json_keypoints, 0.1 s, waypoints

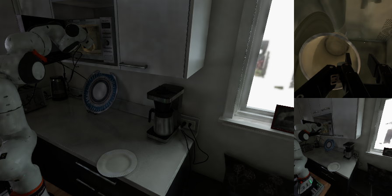R 703 274 658, 81 56 -17, 15 9 98, 34. Camera -237 -726 712, 82 44 -37, 47 -88 0
{"arm": {"points": [605.4, 207.3, 678.5, 698.8, 271.9, 631.2, 706.7, 276.8, 684.1]}}

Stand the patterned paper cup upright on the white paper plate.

{"arm": {"points": [604.3, 208.0, 674.9, 697.8, 272.1, 626.8, 705.8, 277.3, 680.7]}}
